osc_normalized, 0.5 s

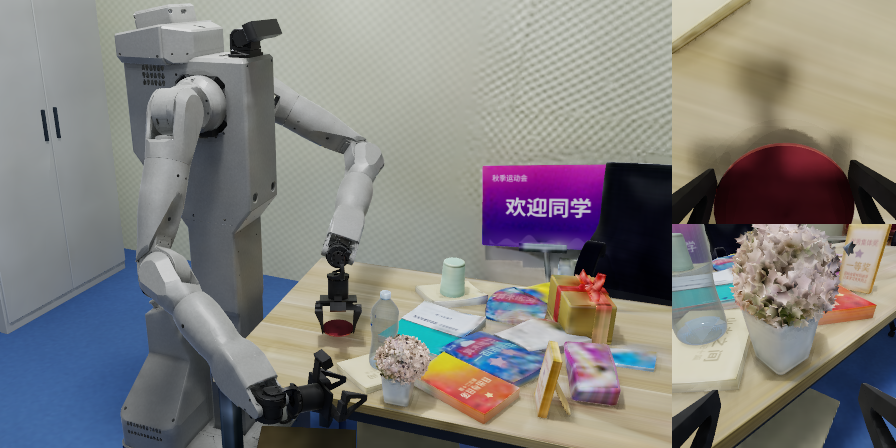R 563 -437 77, 63 77 -14, 77 -63 1, 89. L 420 -139 50, 7 -20 -98, -94 -34 0, 82. Camera 972 -1649 948, -33 88 -34, 94 35 0

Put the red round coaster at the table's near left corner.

[0.000, 0.000, 0.000, 0.000, 0.000, 0.000, -1.00, -0.151, 0.401, 0.012, 0.000, 0.002, 0.001, -0.74]
